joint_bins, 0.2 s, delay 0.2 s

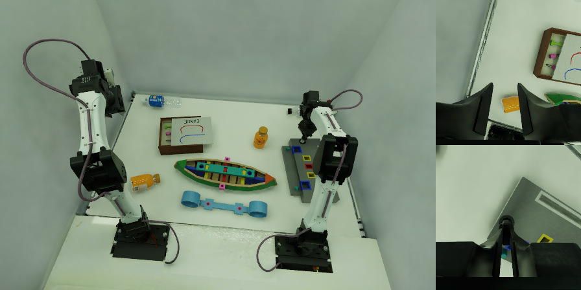R joints -2 123 106 -52 25 48, 481 -366 96, 31 -43 -85, -82 -58 0, 11. L joints 20 98 111 -68 0 0, 375 443 276, 53 19 -83, 34 -94 0, 39. Camera -195 21 944, 56 2 -83, 7 -100 2

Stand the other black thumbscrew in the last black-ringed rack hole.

128 128 125 131 128 128 0 128 128 128 128 128 128 115
